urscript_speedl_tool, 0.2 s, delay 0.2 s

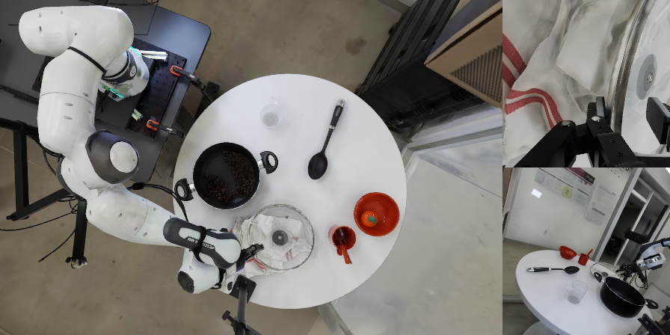R 25 1249 -234, 62 78 12, 60 -57 56, 40. Camera 1333, 0 100 5, 100 0 0

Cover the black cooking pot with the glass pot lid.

speedl(in_tool([0.000, 0.000, 0.000, -0.02, 0.01, 0.01]), a=5)
rq_move(254)
